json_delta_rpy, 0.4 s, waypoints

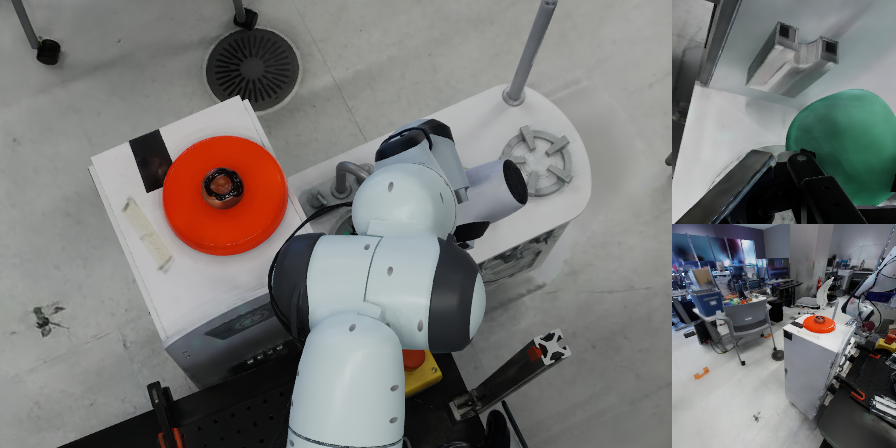R 496 -220 -229, 17 64 -75, 90 21 38, 39. Camera 64 -32 1308, 30 -11 -95, -34 -94 0

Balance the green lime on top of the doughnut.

{"arm": {"position": {"x": 0.3, "y": -1.0, "z": 88.1}, "rotation": {"roll": 0.1, "pitch": 0.0, "yaw": -0.2}, "grip": 0.00}}
